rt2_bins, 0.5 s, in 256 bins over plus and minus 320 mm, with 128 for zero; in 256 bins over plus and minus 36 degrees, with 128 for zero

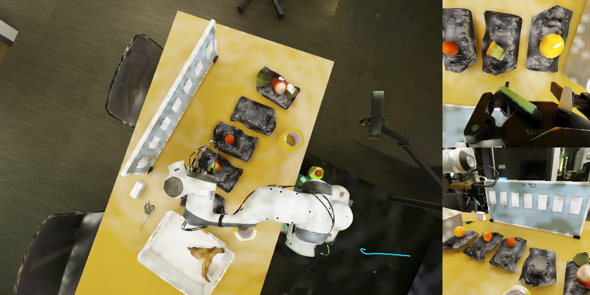R 621 163 205, -4 -1 -100, -5 100 -1, 88. Camera 529 31 1432, 3 -6 -100, -89 -46 0

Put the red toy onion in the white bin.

0 127 37 124 129 128 117 0
